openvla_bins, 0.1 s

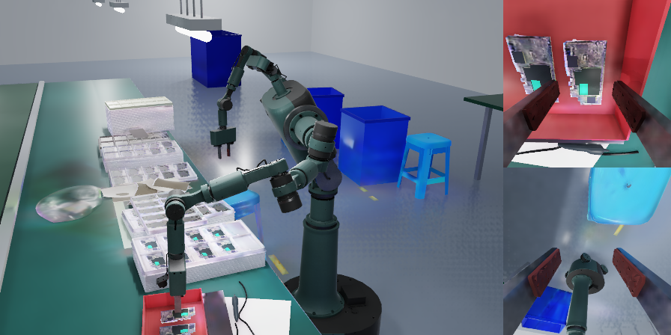R -146 -66 2591, 3 96 27, 70 -21 68, 55. L -208 376 1362, -3 94 34, -18 -34 92, 55. Base. Head 11 62. Camera 871, 0 -94 -34

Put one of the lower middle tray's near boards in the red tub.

128 128 128 128 128 128 159 128 124 127 128 128 128 162 128 128 128 128 128
